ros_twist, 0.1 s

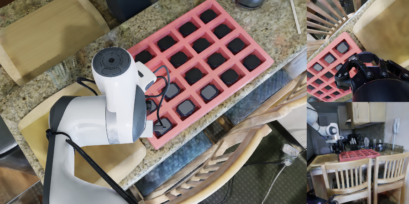R 556 36 80, 2 1 -100, 2 100 1, 61. Camera 308 -38 848, 35 0 -94, 0 -100 0

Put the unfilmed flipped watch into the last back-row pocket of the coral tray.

twist: {linear: {x: 0.124, y: -0.065, z: 0.001}, angular: {x: -0.03, y: 0.00, z: 0.47}}
gripper: {position: 0.051}
